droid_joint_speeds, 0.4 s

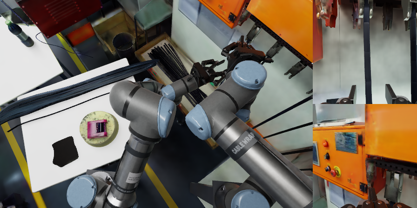R joints -45 -79 -107 -184 -36 188, 566 -244 515, 98 -17 -10, -17 -98 0, 0. L joints -112 -144 -93 63 53 -4, 590 -251 307, 50 -86 9, -86 -50 0, 45. Camera 78 6 1071, 36 6 -93, 8 -100 -4

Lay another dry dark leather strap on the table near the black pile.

[0.00, 0.00, 0.00, 0.00, 0.00, 0.00, 1.00, -0.14, -0.18, 0.51, -0.33, 0.14, 0.02, 0.49]
